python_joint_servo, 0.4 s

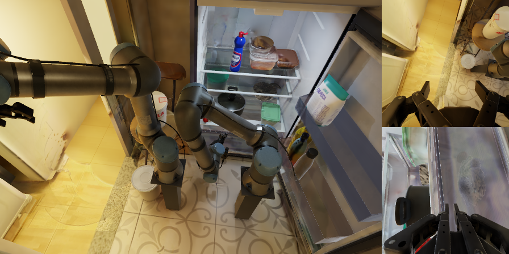R joints -5 -151 -139 -41 25 243, 389 -71 217, 87 -44 -21, -18 9 -98, 12. L joints 45 -92 -62 -128 75 120, -150 662 849, 32 5 -95, 27 -96 4, 88. Camera -538 38 1384, 64 9 -77, 14 -99 0
right.servo_j([-0.087, -2.638, -2.425, -0.722, 0.434, 4.237])
right.gripper.move(0.012)
left.servo_j([0.784, -1.603, -1.084, -2.232, 1.305, 2.094])
left.gripper.move(0.088)

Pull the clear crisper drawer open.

right.servo_j([0.102, -2.632, -2.462, -0.830, 0.606, 4.395])
right.gripper.move(0.000)
